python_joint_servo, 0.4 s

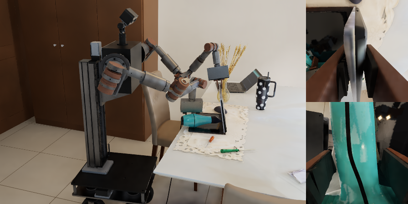R joints -25 104 26 -45 57 84 -37, 514 81 41, -3 17 -99, 98 18 0, 53. L joints -139 -97 98 -92 -15 124 -122, 699 248 224, 19 -26 -95, 98 0 20, 15. Torso joints 485. Base. Camera 636 -1884 873, -18 92 -34, 98 19 0
right.servo_j([-0.431, 1.807, 0.456, -0.784, 1.000, 1.461, -0.648])
right.gripper.move(0.053)
left.servo_j([-2.430, -1.692, 1.718, -1.611, -0.268, 2.157, -2.137])
left.gripper.move(0.015)
torso.move(0.485)
base.move(0.000, 0.000, 0.000)

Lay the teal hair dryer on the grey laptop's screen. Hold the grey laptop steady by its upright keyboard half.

right.gripper.move(0.072)
left.gripper.move(0.000)
